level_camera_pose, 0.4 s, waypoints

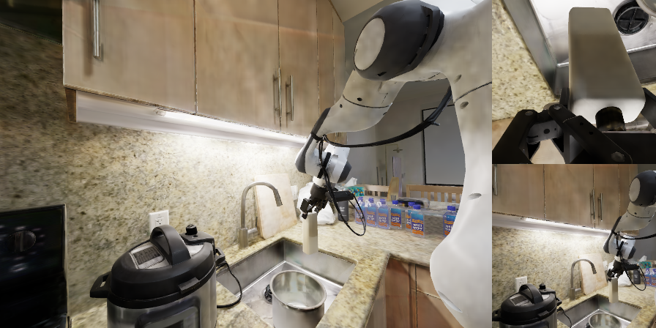R 285 236 783, -22 90 37, -87 -1 -49, 66. Camera 588, 0 -1 100, 100 2 0
R571559446478590537413499451066

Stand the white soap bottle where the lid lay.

R606560477495590543401500490026
